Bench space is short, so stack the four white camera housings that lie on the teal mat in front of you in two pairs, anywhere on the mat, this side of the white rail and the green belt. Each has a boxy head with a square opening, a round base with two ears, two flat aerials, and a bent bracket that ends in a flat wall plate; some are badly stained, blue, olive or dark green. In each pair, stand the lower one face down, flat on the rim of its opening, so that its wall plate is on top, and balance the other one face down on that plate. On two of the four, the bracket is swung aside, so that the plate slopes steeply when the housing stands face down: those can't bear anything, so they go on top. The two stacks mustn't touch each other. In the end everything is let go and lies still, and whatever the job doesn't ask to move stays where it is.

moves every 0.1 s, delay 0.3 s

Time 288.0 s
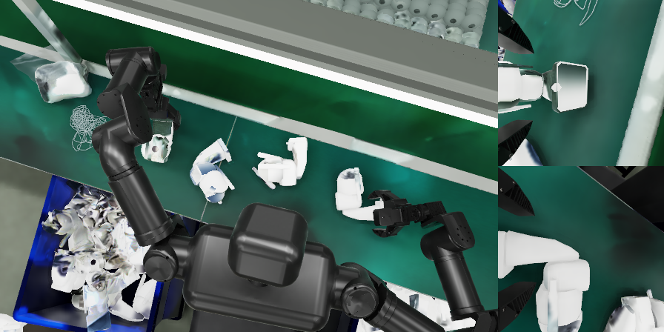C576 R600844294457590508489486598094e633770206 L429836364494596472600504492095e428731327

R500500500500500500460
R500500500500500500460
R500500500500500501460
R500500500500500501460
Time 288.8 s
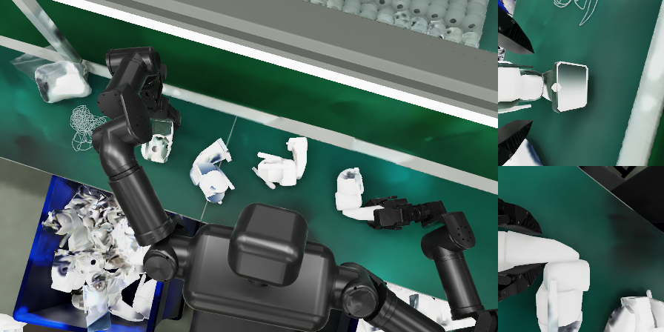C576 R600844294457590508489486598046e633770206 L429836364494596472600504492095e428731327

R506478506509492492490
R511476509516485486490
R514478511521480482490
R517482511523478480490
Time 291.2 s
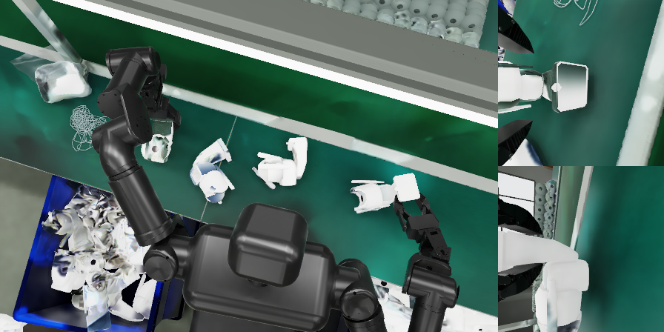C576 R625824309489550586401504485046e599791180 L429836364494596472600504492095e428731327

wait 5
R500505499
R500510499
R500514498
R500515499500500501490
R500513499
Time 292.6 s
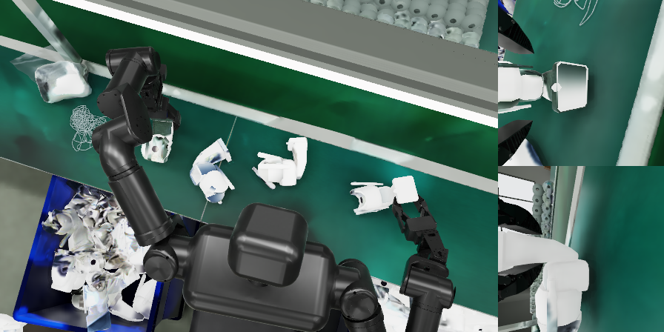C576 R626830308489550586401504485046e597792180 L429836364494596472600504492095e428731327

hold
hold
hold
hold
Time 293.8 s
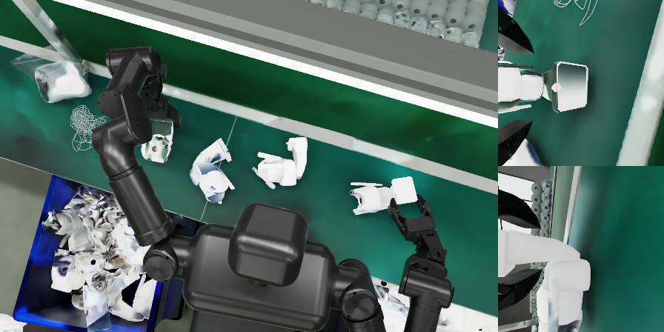C576 R626832308489550586401504485071e597792180 L429836364494596472600504492095e428731327

hold
hold
hold
hold
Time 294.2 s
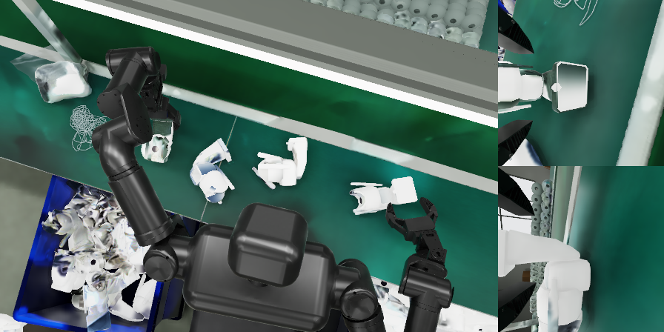C576 R626832308489550586401504485094e596792180 L429836364494596472600504492095e428731327

R502494489
R504487478
R501475471497498501500
R496465470494495502500
R482465502488488504500e546468510
R470471534484482506500e587468543
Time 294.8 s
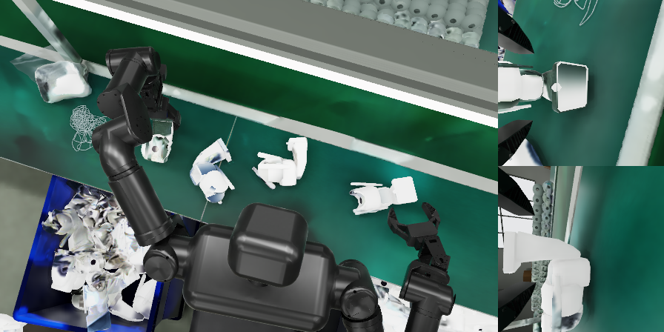C576 R626828302487550586401502484094e596789178 L429836364494596472600504492095e428731327

R457472544486481501500
R455475538490487497500
R447486533492491497500
R444497530492495498500
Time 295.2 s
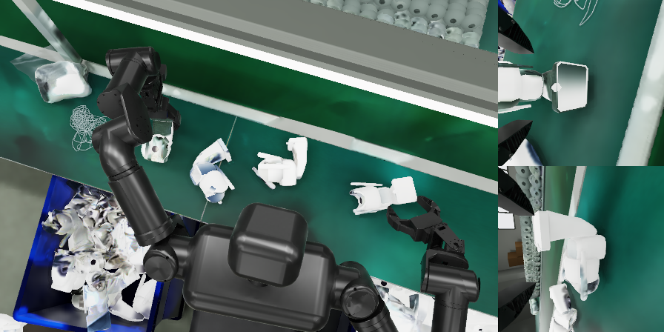C576 R616816306468562571406489467094e613778185 L429836364494596472600504492095e428731327

R443507530488497500500
R446511534486497500500
R447514535484500497500
R446517532482503494500
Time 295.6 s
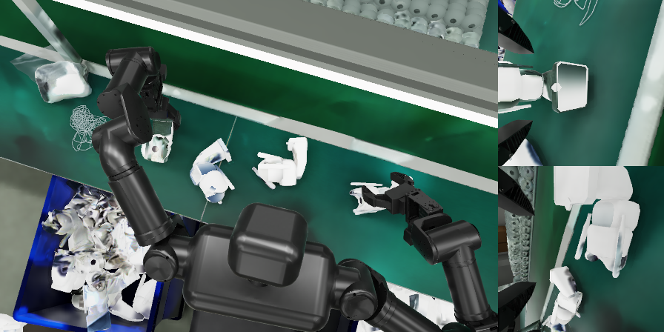C576 R594812320463571559410486460094e634768212 L429836364494596472600504492095e428731327

R444517527481507490500
R444517525481511486500
R449516518483512486500
R455515515486513486500
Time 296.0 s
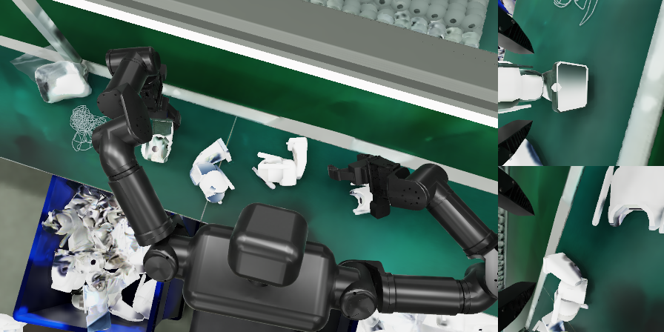C576 R574816333465583544408481465094e641748245 L429836364494596472600504492095e428731327

R469511509490510489500
R479508506494506493500
R491504504497503497500
R496502500
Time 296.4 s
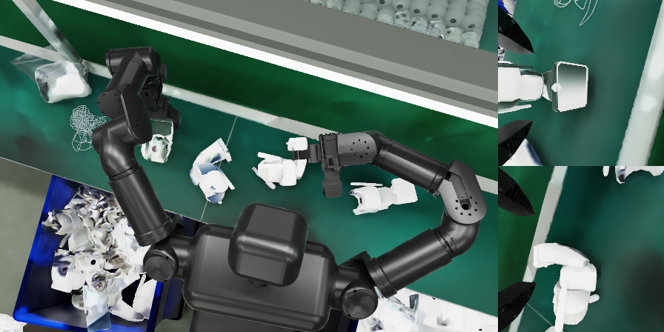C576 R551822341491596525401494488094e622733284 L429836364494596472600504492095e428731327

hold
R499500498
R499500498
R498500499
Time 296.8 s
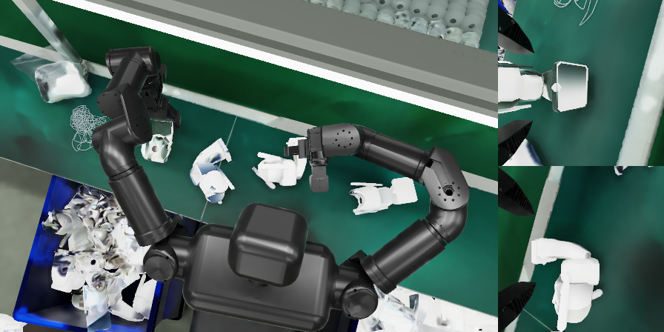C576 R548823343496598522400498493094e616732291 L429836364494596472600504492095e428731327

hold
hold
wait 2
R500509502
R500518504
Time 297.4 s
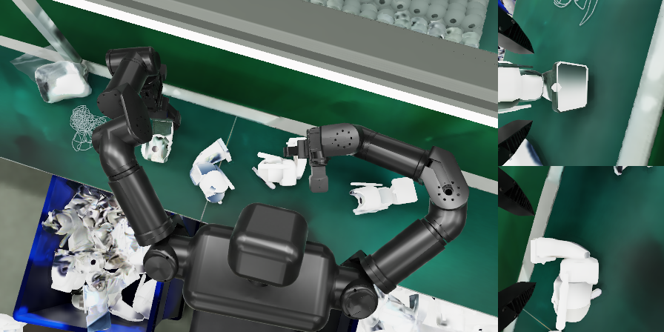C576 R548823342497598521400498492094e615732291 L429836364494596472600504492095e428731327

R500529505
R500534506
R500534505
R500531506
R501523504
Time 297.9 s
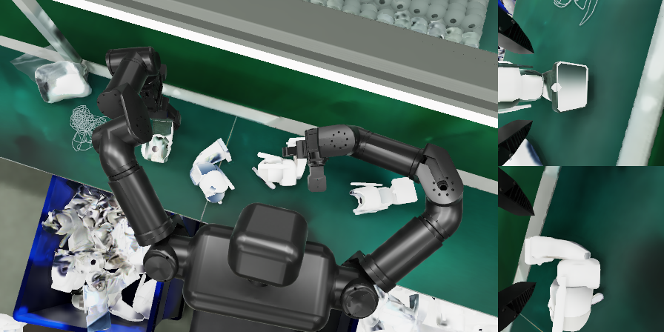C576 R547831345496598522400498492094e614736293 L429836364494596472600504492095e428731327

R501515502
R501507502
R501503501
hold
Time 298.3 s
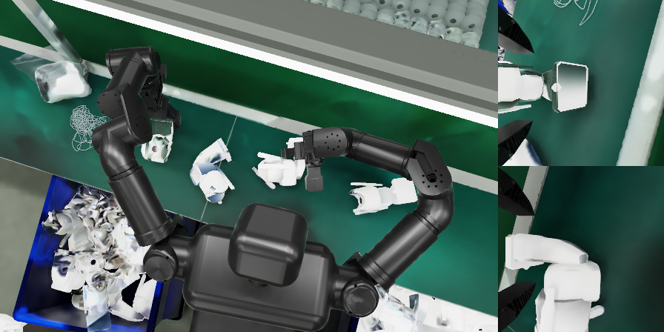C576 R547841346496598521400498492094e612741297 L429836364494596472600504492095e428731327

hold
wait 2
R500501500500500500460
R500501500500500500460
R500500500500500500460
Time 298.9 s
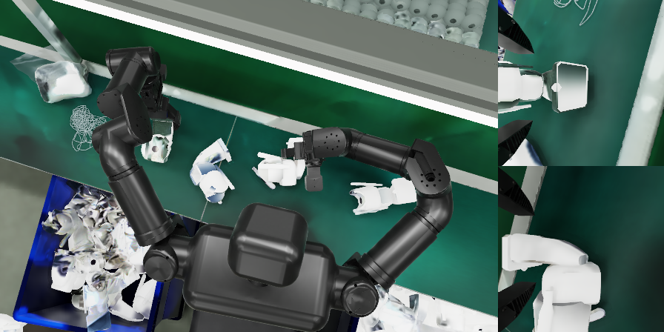C576 R547843347497598521400498492094e612742297 L429836364494596472600504492095e428731327

R500500500500500500460
R500500500500500500460
R500500500500500500460
R500500500500500500460
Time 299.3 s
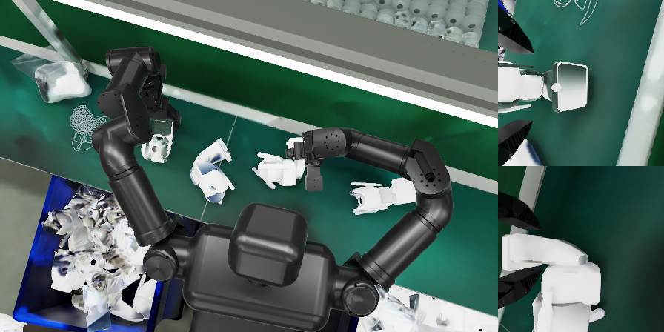C576 R547843347497598521400498492055e612742297 L429836364494596472600504492095e428731327

R500500500500500500460
R500500500500500500460
R501492500
R502485500501500500490
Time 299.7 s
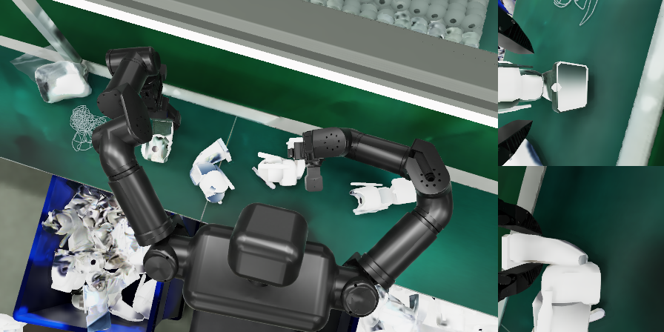C576 R547843347496598521400498492045e612741297 L429836364494596472600504492095e428731327

R512472497505500500490
R522464494509500501490
R533458491513499502490
R540455488515498502490
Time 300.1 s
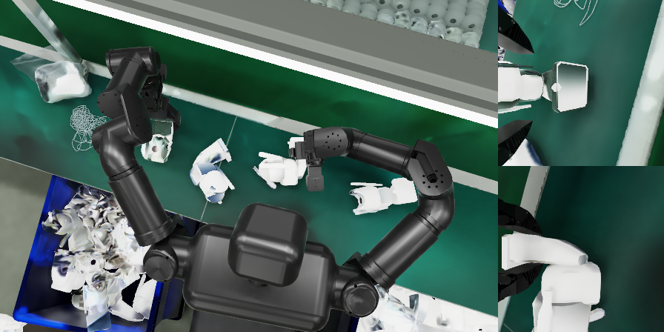C576 R549839346497597522400499492045e614740294 L429836364494596472600504492095e428731327

R545457485516498502490
R546460484517499502490
R547463483517499502490
R547463483517499502490
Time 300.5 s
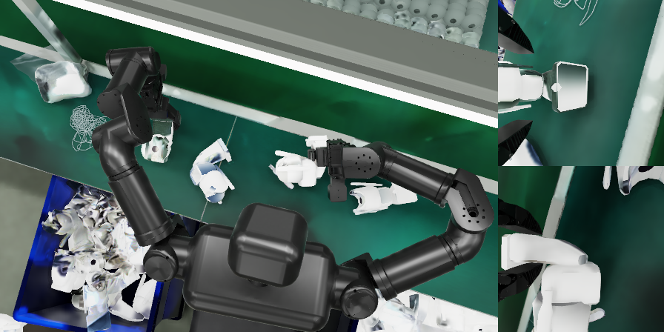C576 R564823343495592540401499490045e629738274 L429836364494596472600504492095e428731327

R549464484518499502490
R550464486519499502490
R552467486519499502490
R553468486519499502490
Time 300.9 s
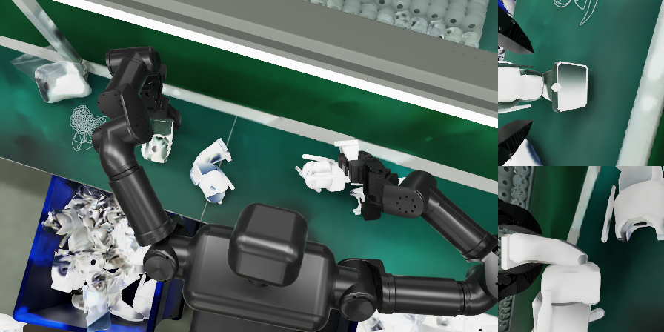C576 R584809335492580560401500488045e640750240 L429836364494596472600504492095e428731327

R550473486518500502490
R545476488517501502490
R540481488515500501490
R540483488514500501490
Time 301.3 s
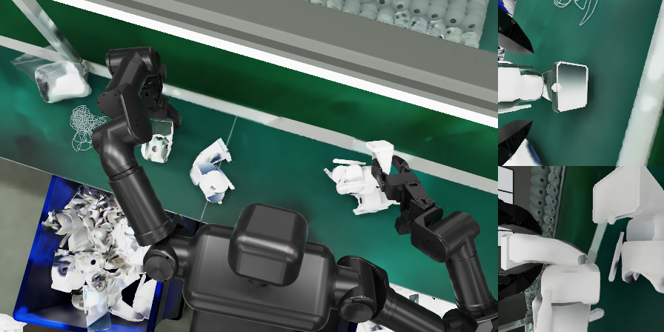C576 R602799330488564576401500484045e636772214 L429836364494596472600504492095e428731327

R538485488514500502490
R539488487513500502490
R530493489510500501490
R522495493507501501490
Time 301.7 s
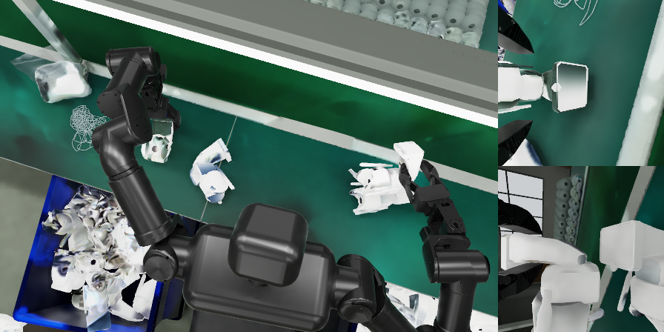C576 R622791325486544589401502483045e621791200 L429836364494596472600504492095e428731327

R509498497503501501490
R504500499
R500499499
hold
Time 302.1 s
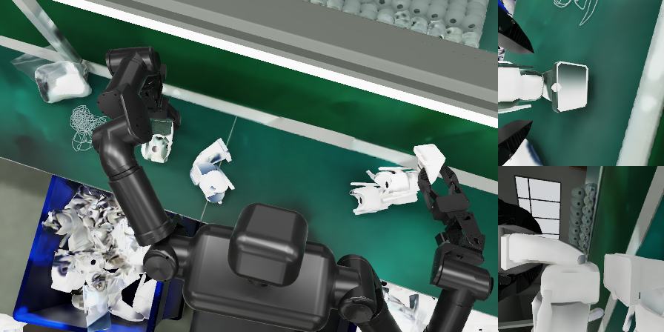C576 R632788321485532594401503483045e613795195 L429836364494596472600504492095e428731327

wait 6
R500504500
R501509500
R500513500499499500490
R500514499499498500490
R500512499
